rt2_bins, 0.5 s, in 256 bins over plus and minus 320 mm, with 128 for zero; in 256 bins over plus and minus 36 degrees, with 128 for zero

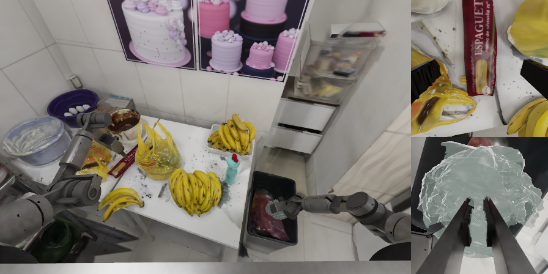R 520 -445 -202, 21 4 -98, 21 -98 0, 11. L 716 476 123, 18 -10 -98, -50 -87 -1, 96. Base. Camera 61 -1 977, 66 0 -75, -1 -100 0

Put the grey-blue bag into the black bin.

0 128 128 116 128 128 127 254 128 128 128 128 128 128 1 128 128 128
